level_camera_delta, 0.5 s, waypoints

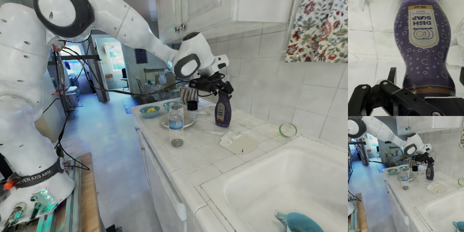R 242 209 724, 51 80 31, -52 0 86, 88. Camera 376, -3 38 92, 100 7 0

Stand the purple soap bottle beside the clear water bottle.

R506503504500500500500
